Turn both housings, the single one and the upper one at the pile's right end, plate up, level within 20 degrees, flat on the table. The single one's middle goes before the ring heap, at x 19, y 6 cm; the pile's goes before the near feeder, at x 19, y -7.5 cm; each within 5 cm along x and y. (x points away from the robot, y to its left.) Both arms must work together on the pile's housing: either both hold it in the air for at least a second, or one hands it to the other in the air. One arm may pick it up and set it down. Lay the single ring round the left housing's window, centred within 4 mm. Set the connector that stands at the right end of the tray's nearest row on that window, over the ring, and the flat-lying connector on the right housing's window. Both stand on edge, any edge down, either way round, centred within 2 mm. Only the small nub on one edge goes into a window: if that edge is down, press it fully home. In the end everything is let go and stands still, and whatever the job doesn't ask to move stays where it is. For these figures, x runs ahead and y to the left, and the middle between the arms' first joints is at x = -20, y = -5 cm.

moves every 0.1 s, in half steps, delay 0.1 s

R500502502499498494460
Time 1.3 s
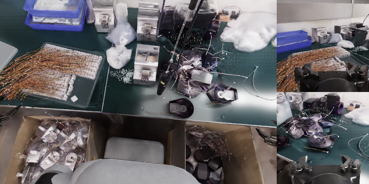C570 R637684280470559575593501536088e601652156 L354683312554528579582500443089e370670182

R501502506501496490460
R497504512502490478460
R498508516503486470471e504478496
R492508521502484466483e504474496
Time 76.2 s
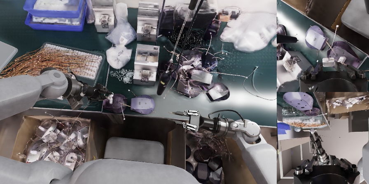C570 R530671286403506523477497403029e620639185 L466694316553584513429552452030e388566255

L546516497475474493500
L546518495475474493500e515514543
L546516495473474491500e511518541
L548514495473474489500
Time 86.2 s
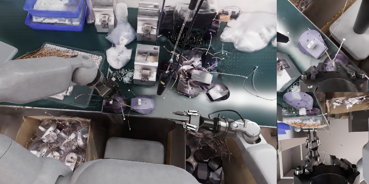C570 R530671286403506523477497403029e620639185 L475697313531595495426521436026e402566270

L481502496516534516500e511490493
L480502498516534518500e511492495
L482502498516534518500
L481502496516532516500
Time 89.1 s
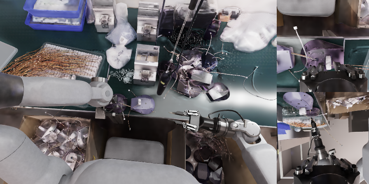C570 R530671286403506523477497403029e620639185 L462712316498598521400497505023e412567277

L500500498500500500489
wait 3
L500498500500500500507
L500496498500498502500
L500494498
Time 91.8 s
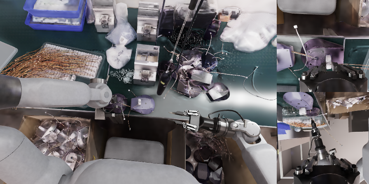C570 R530671286403506523477497403029e620639185 L461712316499597523400498504014e411567277

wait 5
L500500500
L500496500
L500496498
L500496498
hold
hold
hold
L500500500
hold
L500502500
L500504500
L500504500
hold
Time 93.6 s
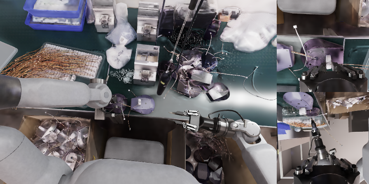C570 R530671286403506523477497403029e620639185 L461712316499597523400498504014e411567277

hold
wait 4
L500502500500500500514
L500502500500500500511
L500500500500500500507
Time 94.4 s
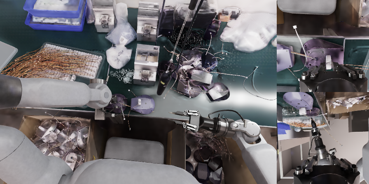C570 R530671286403506523477497403029e620639185 L461713316499597523400499504020e411567277

hold
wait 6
L500490498
L500482496
L495460491
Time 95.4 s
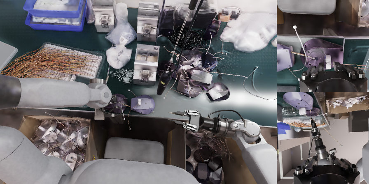C570 R530671286403506523477497403029e620639185 L461712316499597523400498504024e410566275

L489442487
L463440496
L436448503
L432466506e421510440
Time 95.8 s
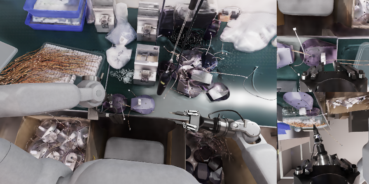C570 R530671286403506523477497403029e620639185 L456701314500597523400498505024e403563265

L448480506e437516459
L462490502
L468492502
L474494501
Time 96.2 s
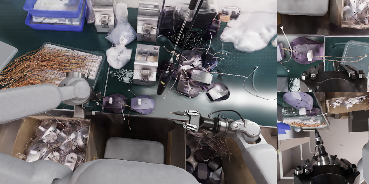C570 R530671286403506523477497403029e620639185 L446697315500597523400499504024e391564257

L482496500
L484496500
L484496502
L484496502
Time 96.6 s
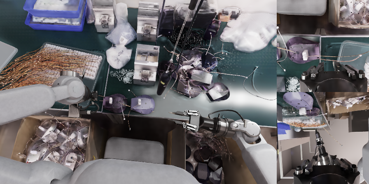C570 R530671286403506523477497403029e620639185 L442696315500597523400499504024e388565253

L484496502
L486496502
L492498503
L496498502
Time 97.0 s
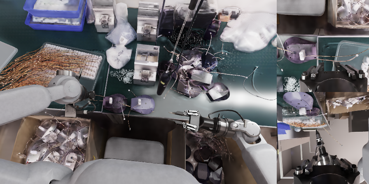C570 R530671286403506523477497403029e620639185 L439696315500597523400499504024e386566251

hold
hold
hold
hold
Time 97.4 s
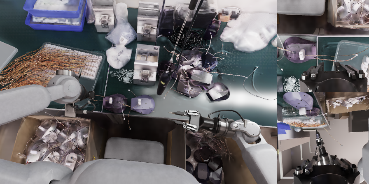C570 R530671286403506523477497403029e620639185 L439695316500597523400499504024e386566251

hold
hold
hold
hold
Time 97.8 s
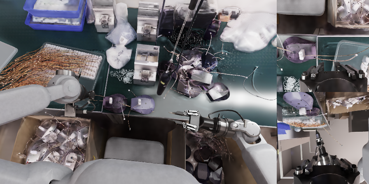C570 R530671286403506523477497403029e620639185 L439695316500597523400499504024e386566251

hold
hold
hold
hold
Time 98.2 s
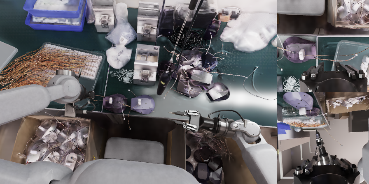C570 R530671286403506523477497403029e620639185 L439695316499597523400499504024e386566251

done
